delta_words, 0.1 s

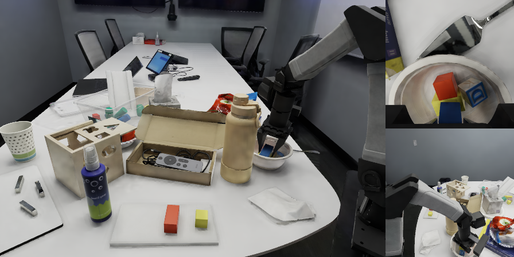R 251 405 670, -3 99 13, 84 9 -54, 39. Camera 458, 1 44 90, 100 -3 0

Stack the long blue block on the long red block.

R near 1 tipaway 0 close 12
